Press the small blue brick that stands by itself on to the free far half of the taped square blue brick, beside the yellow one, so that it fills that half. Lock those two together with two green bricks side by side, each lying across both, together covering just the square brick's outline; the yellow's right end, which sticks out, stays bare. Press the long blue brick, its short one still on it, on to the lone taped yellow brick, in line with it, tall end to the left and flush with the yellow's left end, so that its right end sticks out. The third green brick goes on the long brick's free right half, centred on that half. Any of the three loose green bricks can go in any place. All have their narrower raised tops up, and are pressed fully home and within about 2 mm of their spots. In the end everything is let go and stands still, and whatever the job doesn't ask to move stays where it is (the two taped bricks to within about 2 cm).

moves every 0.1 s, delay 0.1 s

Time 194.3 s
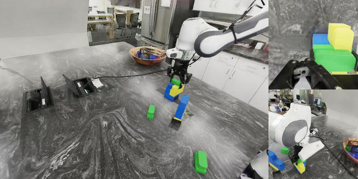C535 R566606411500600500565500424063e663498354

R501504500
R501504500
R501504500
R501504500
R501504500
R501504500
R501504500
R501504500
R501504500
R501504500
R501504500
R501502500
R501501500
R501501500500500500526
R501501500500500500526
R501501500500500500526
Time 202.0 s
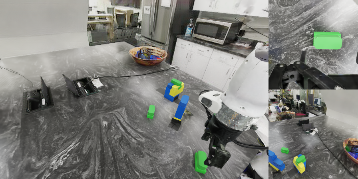C535 R565607310498600501467500405089e673492331

R503508498
R501504499
hold
hold
R499498500
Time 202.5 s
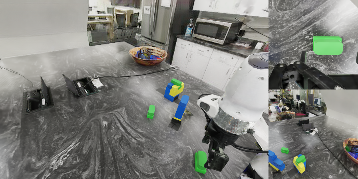C535 R566610310500600501467501406089e671491330

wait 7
R501510500
R501520501
R501525501
R502529502
R501528502
R500525502
R500521502
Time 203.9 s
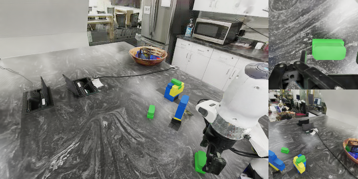C535 R566616309499600500467500406089e668491329

R500516501
R500515501
R500515501
R501515501
R501516501
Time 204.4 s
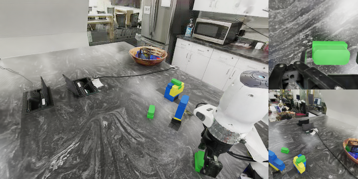C535 R566621309499600500467500406089e664490328

R501513501
R501510501
R501508501499500499460
R501506501499500499460
R501505501500500499460
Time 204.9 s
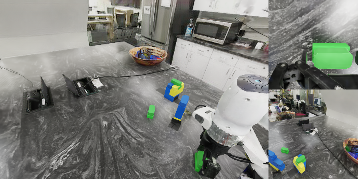C535 R566623310500600500467500406081e662490327

R501504501500500500460
R500502500500500500460
R500502500500500500460
R501502500500500500460
R501502500500500500460
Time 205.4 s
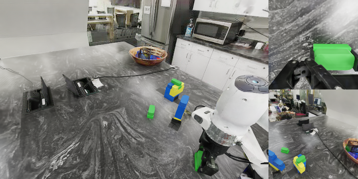C535 R566624310500600500467500406063e662490327

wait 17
R501487500
R501473500
R501458500500496500490
R501445500500493500490
R501437500500490500490
R502435501501489500490
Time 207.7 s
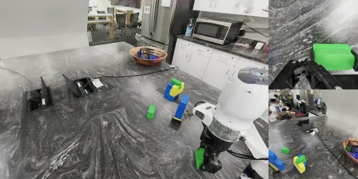C535 R565617309500600499471499404063e666491329

R503436502501488500490
R503437503502488500490
R503440510502488500490
R502443516502488500490
R501452529503488500490
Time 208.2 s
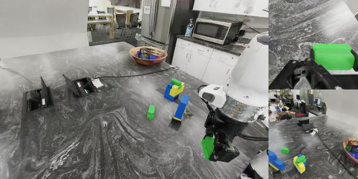C535 R565598309500600498485498401063e676493334

R499460540503488500490
R498469550503488499490
R498474555503488499490
R498478557503488499490e508502500
R498480558503488499490e506501499
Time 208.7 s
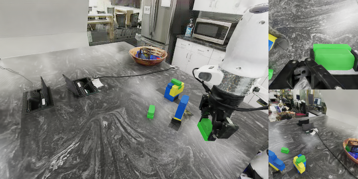C535 R563589321500600497501497400063e680494337

R498482557503489499490
R498483558504489499490
R497485558504489499490
R497486558504488498490
R497488558504488498490
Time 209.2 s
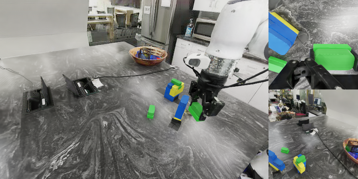C535 R561587340498600497517497402063e680495339

R497488558504488498490
R497489558504489498490
R497489558504489498490
R496489558504489498490
R496489558504489497490
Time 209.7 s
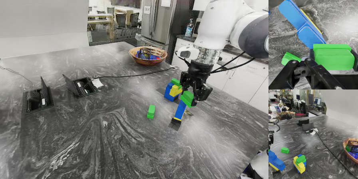C535 R559587358498600497532497405063e676494340

R495489557504488497490
R494489556504488497490
R494488555503488497490
R494488555503488498490
R494489554503488498490
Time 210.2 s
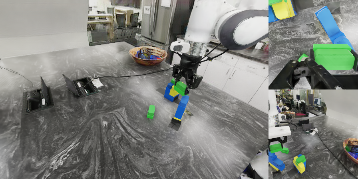C535 R558587375499600498545499411063e670493340

R494490552502489498490e466495491
R494494551501489498490e462495488
R493497551501489498490
R494497538502492498490
R495502533503493498490
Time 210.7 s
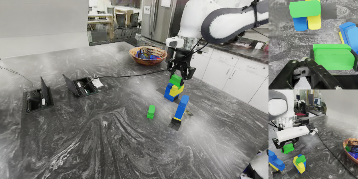C535 R557587392499600498557499418063e661492339

R496505527503493498490
R498508525502493499490
R499504520501495499490
R500504515
R499503511
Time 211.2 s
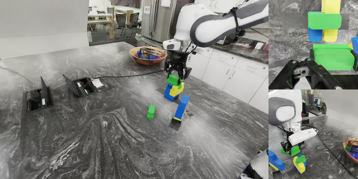C535 R558592401500600499564499423063e652492336

R499503508
R500503507
R500503505
R501504504
R501505503
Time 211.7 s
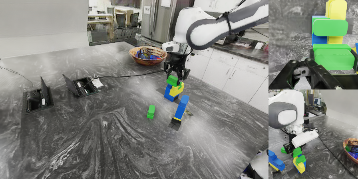C535 R558596404501600500565500424063e647492334

R501505503
R500502502
hold
R499497500
R499496499
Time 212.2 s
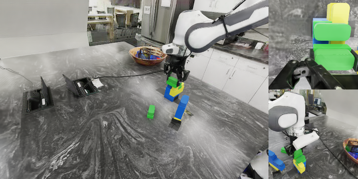C535 R559598405501600501565500424063e646492333

R499496499
R499496499
R499496499
R499496499
R499496499
R499497499
R500498499
R501499498
R502499498
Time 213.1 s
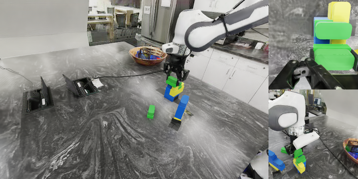C535 R558597405500600500565500424063e646492333

R502500499
hold
hold
hold
hold
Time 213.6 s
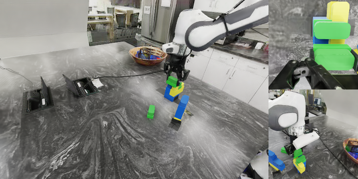C535 R558597404501600500565499424063e646492333

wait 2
R502503502
R504506503
R506508504
R506510504
R505510503
R503510503
R501509502
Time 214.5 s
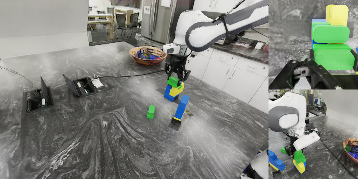C535 R560598405501600499565499424063e646492333

R500509503
R500508503
R500508503
R500508503
R500508503
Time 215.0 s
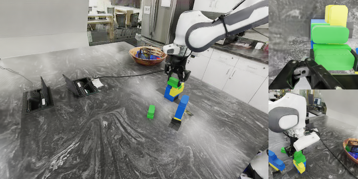C535 R560599405501600499565498424063e646492333

R499507504
R499505503
R500504503
R500502502
R500502500
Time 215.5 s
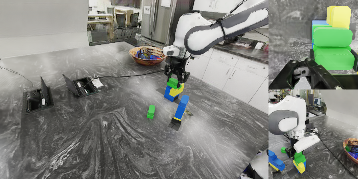C535 R560601405501600500565499424063e644492332

R500503500
R500505499
R500508499
R500510499
R500511499
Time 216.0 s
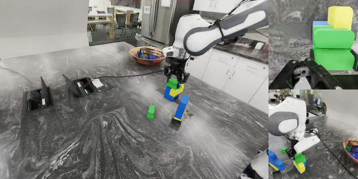C535 R560602406501600500565500424063e643492331

R500511499
R500512499
R501509499
R500505499
R501505498
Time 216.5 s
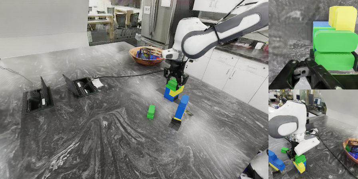C535 R560605406500600500565500424063e640493330

R501505498
R501505498
R501505498
R501505498
R501505498
R501505498
R501505498
R501505498
R501505498
R501505498
R501503498
R501501498
R501501498500500500526
R501501498500500500526
R501501498500500500526
R501500499500500500519
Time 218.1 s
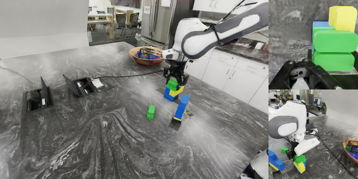C535 R560605406500600500565500424074e639493330

R500498499500500500510
R499497500
R499497500
R499497500
R499497500
R499497500
R499497500
R500497499
R500498499
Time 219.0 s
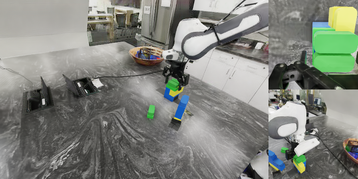C535 R560605406500600500565500424088e640493330

R500484498
R500470498
R495463491499500500500
R490462483498499501500
R482475473497494501474
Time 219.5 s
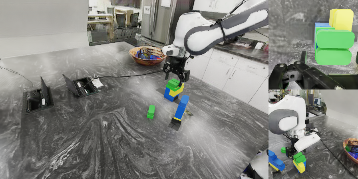C535 R559598407501600503565501424088e644492332

R476489466497489500474
R473502462498485499477
R471510462499482497487
R470513462499481497500
R470516465500481497500
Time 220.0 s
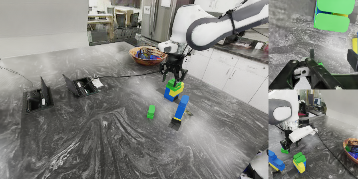C535 R550594395498600500575502434062e647492333

R469516468501481498500
R467516470501481498500
R466516471501481499500
R466517472501482499500
R475514482502487499500
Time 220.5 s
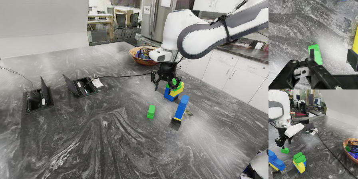C535 R539597381499600499588500453062e639493326

R477517485502488499500
R480518487501488499500
R480518487500488499500
R484515492501491499500e479508489
R487517496501494500500e480508491
